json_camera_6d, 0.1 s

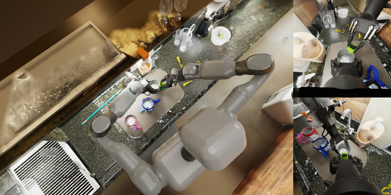R 109 -99 1258, -52 21 83, 6 -96 28, 42. L 65 -89 1309, 50 -14 85, 60 77 -22, 76. Camera 1272, 0 -29 -96
{"right": {"position": [0.109, -0.099, 1.258], "rotation": [-0.851, -0.193, -0.489, 0.058, -0.959, 0.277], "gripper": 0.042}, "left": {"position": [0.065, -0.089, 1.309], "rotation": [0.624, -0.622, -0.473, 0.598, 0.770, -0.223], "gripper": 0.076}}

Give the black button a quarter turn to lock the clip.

{"right": {"position": [0.109, -0.099, 1.258], "rotation": [-0.851, -0.187, -0.490, 0.051, -0.959, 0.278], "gripper": 0.049}, "left": {"position": [0.065, -0.089, 1.309], "rotation": [0.624, -0.622, -0.473, 0.597, 0.770, -0.225], "gripper": 0.071}}
